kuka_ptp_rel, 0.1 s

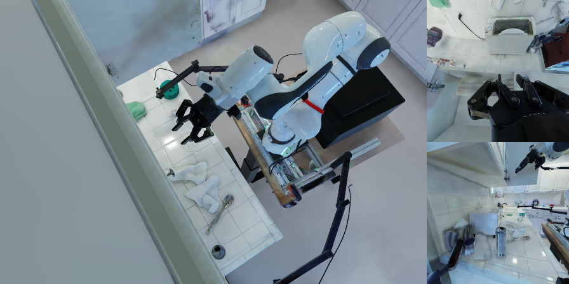R joints 8 -54 -11 -150 -8 150 -6, 457 -24 539, 79 5 -61, -11 99 -7, 48. Camera 523 327 1351, -17 -33 -93, -89 46 0

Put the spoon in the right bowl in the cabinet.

PTP_REL {A1 0.79, A2 1.51, A3 0.80, A4 -0.55, A5 0.09, A6 -1.30, A7 -0.12}
GRIP(47.7)
